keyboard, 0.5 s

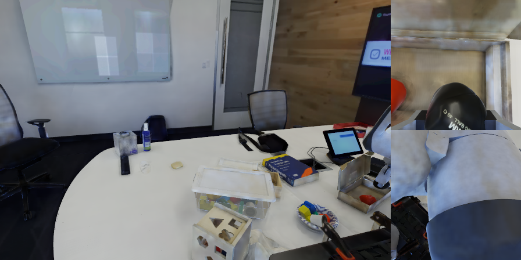R 897 573 886, -6 99 12, 83 -2 56, 45. Camera 660, 1 35 94, 100 -2 0

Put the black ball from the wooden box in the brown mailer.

> a1 r1 s2 x4
